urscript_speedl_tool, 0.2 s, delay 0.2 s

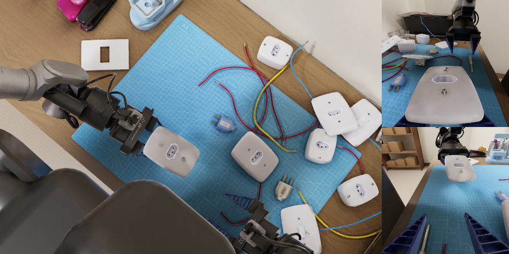R 63 1051 -5, -78 30 55, 58 0 82, 68. L -51 1046 128, 86 17 -49, -49 -6 -87, 37. Camera 1127, 0 98 18, 100 0 0

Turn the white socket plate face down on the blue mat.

speedl(in_tool([0.073, 0.082, 0.085, 0.12, 0.19, 0.00]), a=5) # right
rq_move(21) # right
speedl(in_tool([0.000, 0.000, 0.000, 0.00, 0.00, 0.00]), a=5) # left
rq_move(207) # left
